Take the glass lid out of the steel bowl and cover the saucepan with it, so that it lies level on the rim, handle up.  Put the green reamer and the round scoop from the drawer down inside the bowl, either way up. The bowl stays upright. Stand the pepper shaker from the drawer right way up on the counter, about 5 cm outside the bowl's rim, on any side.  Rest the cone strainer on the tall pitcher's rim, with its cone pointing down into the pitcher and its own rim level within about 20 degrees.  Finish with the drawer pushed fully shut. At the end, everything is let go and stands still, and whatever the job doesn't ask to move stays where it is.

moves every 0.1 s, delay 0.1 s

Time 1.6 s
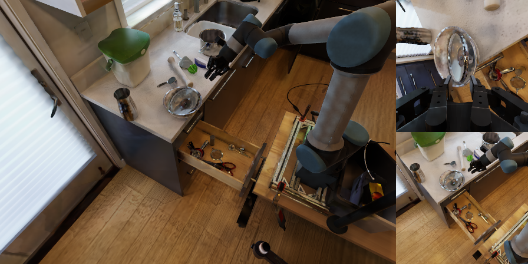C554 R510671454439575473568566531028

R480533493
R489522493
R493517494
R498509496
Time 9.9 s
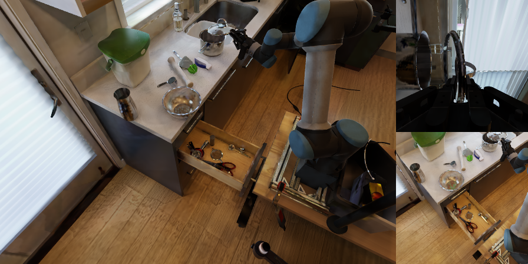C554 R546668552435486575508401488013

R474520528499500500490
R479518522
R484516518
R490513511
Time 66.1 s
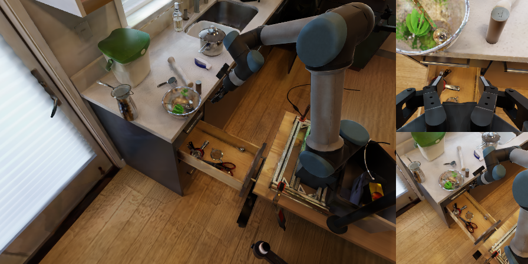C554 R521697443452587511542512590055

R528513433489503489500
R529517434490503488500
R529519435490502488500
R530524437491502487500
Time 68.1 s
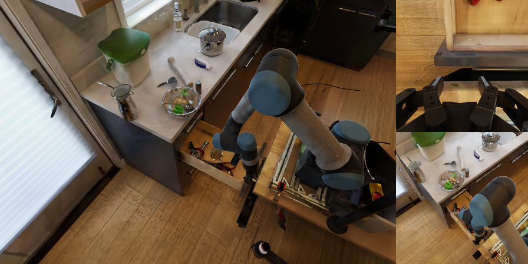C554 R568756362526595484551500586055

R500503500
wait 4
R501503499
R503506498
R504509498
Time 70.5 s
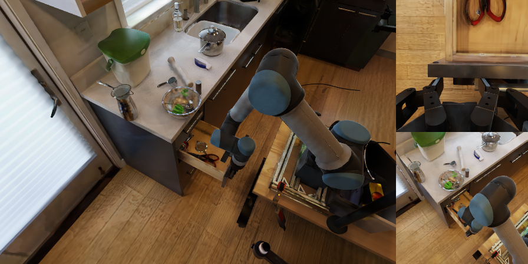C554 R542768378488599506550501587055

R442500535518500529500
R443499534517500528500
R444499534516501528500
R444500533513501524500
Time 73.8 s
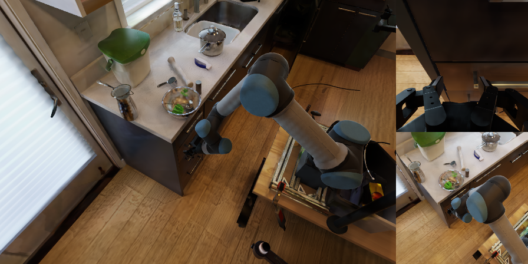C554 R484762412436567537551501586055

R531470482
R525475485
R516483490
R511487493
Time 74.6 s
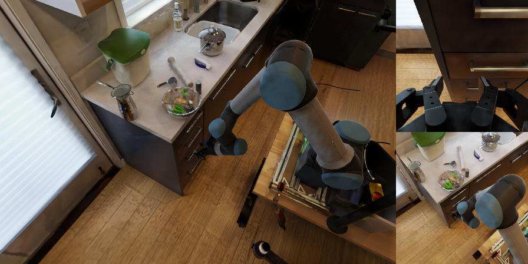C554 R497751404436567537551501586055

hold
hold
hold
hold
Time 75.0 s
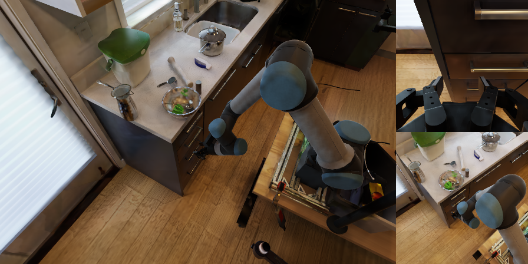C554 R497751404436567537551501586055

hold
hold
hold
hold
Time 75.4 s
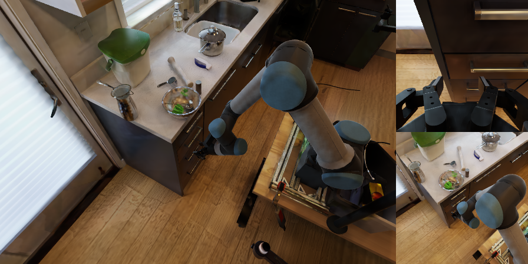C554 R497751404436567538551501586055

hold
hold
hold
hold
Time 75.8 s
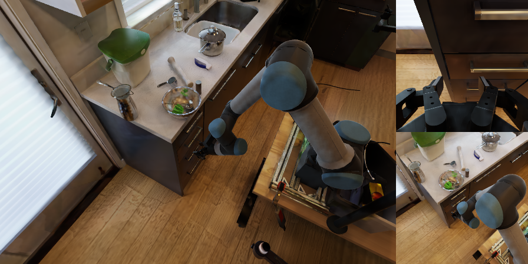C554 R497751404436567538551501586055

done
